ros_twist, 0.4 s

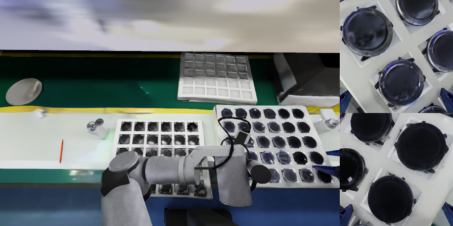R 247 -405 136, 28 41 -87, 52 -82 -22, 103. L 247 -52 136, 26 -41 -87, -53 -82 22, 103. Camera 152 199 740, 44 -1 -90, 0 -100 1

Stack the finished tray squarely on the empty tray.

right_twist: {linear: {x: 0.111, y: 0.087, z: 0.002}, angular: {x: 0.16, y: -0.20, z: -0.06}}
right_gripper: {position: 0.103}
left_twist: {linear: {x: 0.119, y: 0.082, z: 0.001}, angular: {x: -0.15, y: -0.21, z: 0.03}}
left_gripper: {position: 0.103}
